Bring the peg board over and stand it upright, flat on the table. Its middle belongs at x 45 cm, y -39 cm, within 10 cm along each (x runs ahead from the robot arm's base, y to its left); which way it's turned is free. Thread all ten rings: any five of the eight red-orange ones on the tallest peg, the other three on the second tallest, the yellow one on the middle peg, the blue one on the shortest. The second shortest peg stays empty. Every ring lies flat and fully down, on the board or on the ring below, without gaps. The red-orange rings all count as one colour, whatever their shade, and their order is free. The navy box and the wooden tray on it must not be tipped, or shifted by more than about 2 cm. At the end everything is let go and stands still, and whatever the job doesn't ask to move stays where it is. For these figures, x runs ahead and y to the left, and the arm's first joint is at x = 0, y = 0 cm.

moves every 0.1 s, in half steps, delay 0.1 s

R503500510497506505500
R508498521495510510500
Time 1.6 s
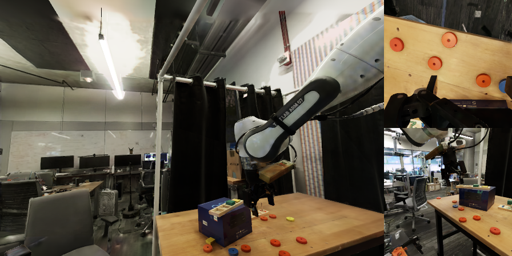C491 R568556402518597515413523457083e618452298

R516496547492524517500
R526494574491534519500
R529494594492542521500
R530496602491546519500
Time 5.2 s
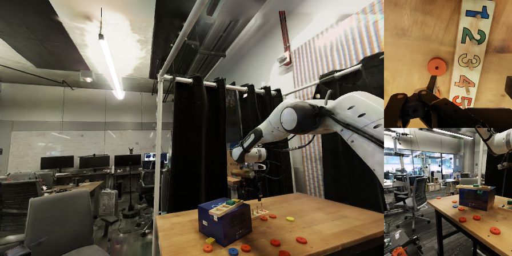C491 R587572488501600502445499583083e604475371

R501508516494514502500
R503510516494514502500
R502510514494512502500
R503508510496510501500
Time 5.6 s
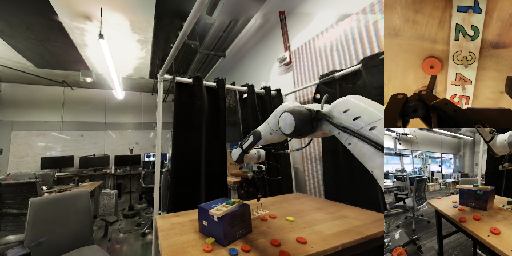C491 R587573490501600502449499586083e604477374

R502506506496508501500
R502502499496506501500
R501500498496506501500
R501500496496504501500
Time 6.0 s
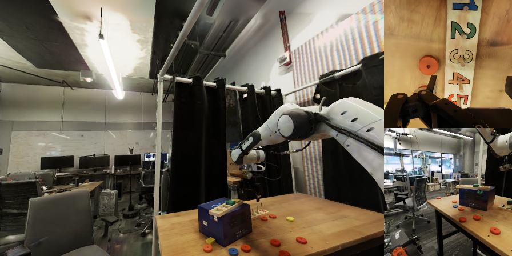C491 R587574492501600502450499587083e604479375

R501502496494504502500
R501502498
hold
hold
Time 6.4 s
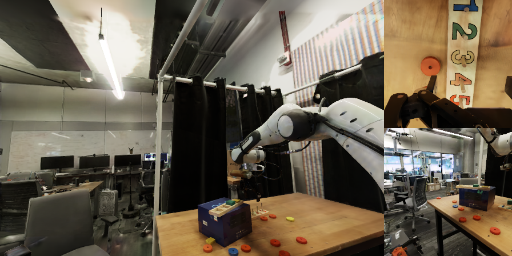C491 R587574491500600500452500588083e604479376

hold
hold
hold
hold
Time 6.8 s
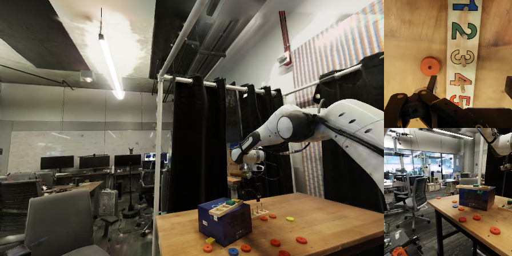C491 R587574492500600499452500588083e603480376

hold
R496502495502500499495
R491506492502500499495
R488510489
R488514487
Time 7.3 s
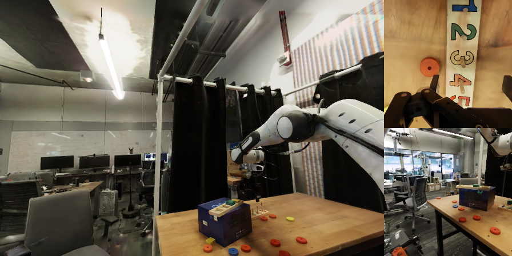C491 R586574491500600499452501588078e603480376

R490514488
R493516490502502499495
R495516491502502499495
R496520493
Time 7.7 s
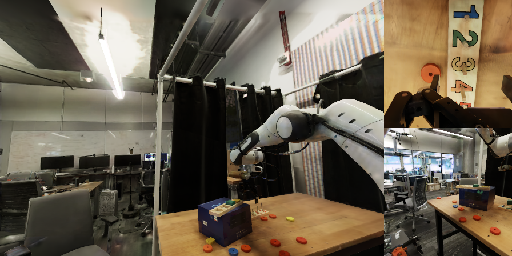C491 R585576490500600498452502588074e603480376

R494522493
R492522494
R492522494
R490522495506500500500
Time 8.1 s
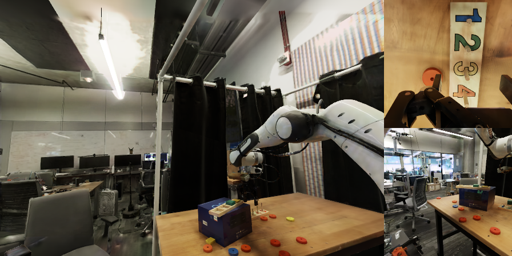C491 R584578489500600497453503588072e602480376

R492522494506500500500
R494518495506500500500
R497518497
R498520499
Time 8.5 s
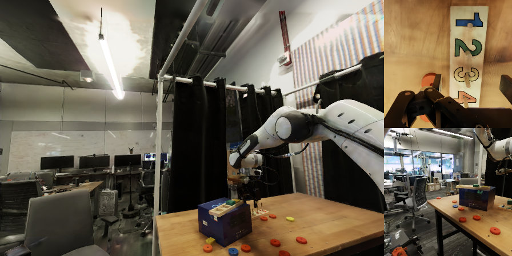C491 R583581488500600497453502588072e602480376

R498522499
R498526499
R498526501
R498526501
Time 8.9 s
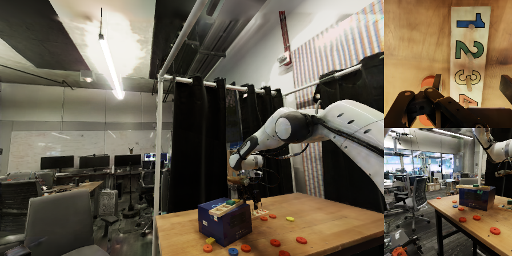C491 R583583488500600497453502588072e601481376

R498526501
R498524501
R498524501
R498524501
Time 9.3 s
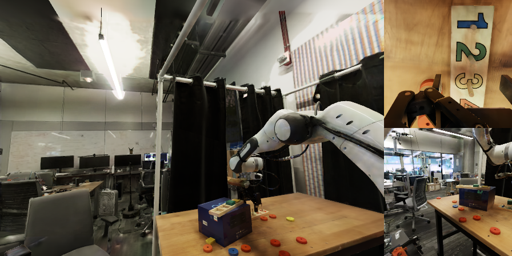C491 R583587488500600497453502588072e601482377

R498524501
R498524501
R498524501
R496522499
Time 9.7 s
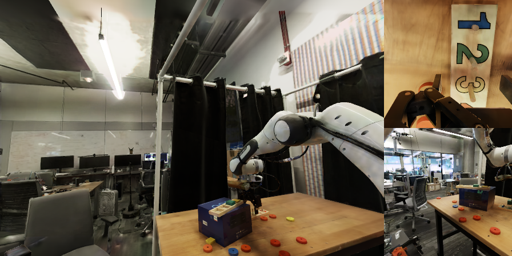C491 R583589488501600497453503588072e601483378

R496522499
R496522499
R496518501
R498514501
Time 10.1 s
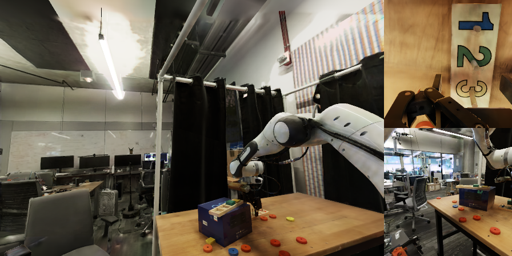C491 R583592488501600497453503588072e601483378

R498512501
R498508501
R498506501
R498506501
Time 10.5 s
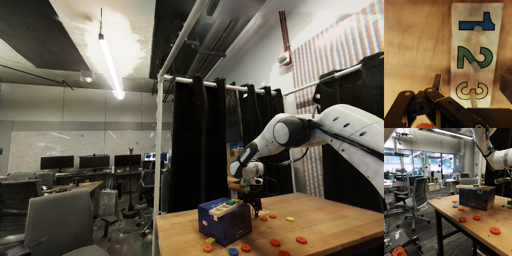C491 R583593488501600497453503588072e601484379

R498506501
R497504497
R498502494
R498496494
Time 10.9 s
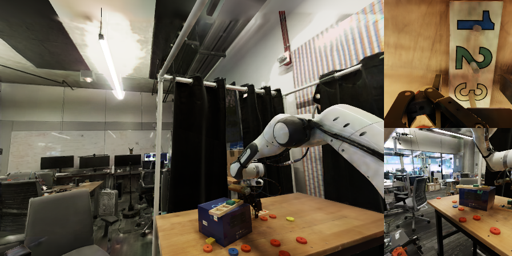C491 R583594488500600499453501588072e601484379

R498494494
R499490496
R499492496
R499494496
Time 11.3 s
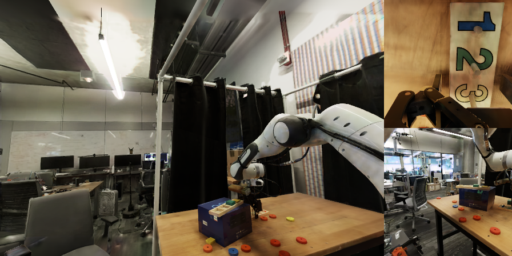C491 R583594488500600500453500588072e601483378

hold
hold
hold
hold
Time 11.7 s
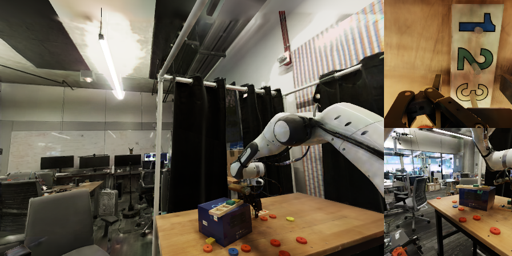C491 R582593488500600500453500588072e601483378

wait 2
R501502502500500500460
R501502502500500500460
R501502502500500500460
R501502502500500500460
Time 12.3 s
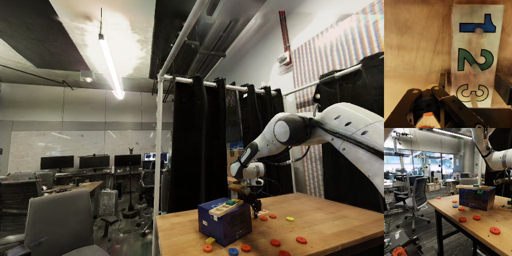C491 R582593488500600500453500588058e601483378

R501502502500500500460
R501502502500500500460
R501502502500500500460
hold
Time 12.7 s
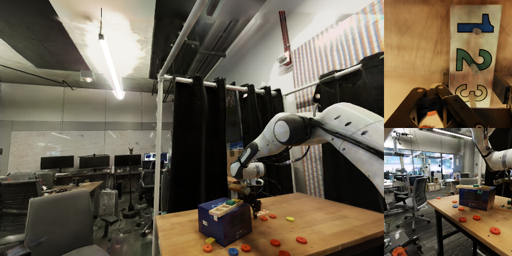C491 R582593488500600500453500588054e601482378

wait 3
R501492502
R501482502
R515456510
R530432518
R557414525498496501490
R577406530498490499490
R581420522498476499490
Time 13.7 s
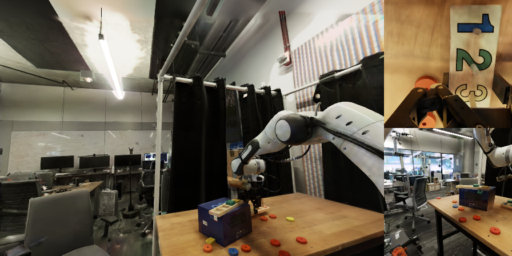C491 R586587491500600501454499589054e603482377

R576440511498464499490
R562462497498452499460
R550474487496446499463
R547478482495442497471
